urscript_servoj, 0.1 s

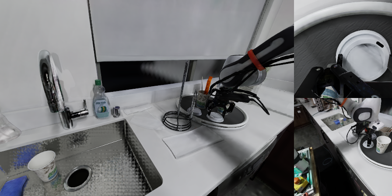R joints -11 27 1 -111 0 140 25, 614 -109 38, 1 0 -100, 58 82 1, 74. Camera 230 516 406, 84 -36 -42, -37 -93 5
servoj([-0.1874, 0.4768, 0.0119, -1.9428, 0.0022, 2.4432, 0.4294])
rq_move(42)

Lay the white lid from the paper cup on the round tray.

servoj([-0.1864, 0.4680, 0.0103, -1.9530, -0.0014, 2.4383, 0.4288])
rq_move(73)
